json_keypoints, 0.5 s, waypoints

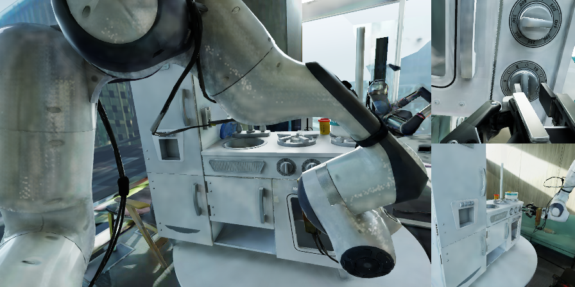R 617 -263 -46, 97 24 2, -4 9 100, 26. Camera -65 -359 220, 77 59 -24, 58 -81 -10
{"arm": {"points": [500.6, -291.7, -49.1, 618.1, -264.8, -69.2, 616.0, -260.8, -23.6]}}

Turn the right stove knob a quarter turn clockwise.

{"arm": {"points": [506.6, -289.1, -49.2, 623.7, -263.6, -72.6, 622.9, -259.2, -27.0]}}
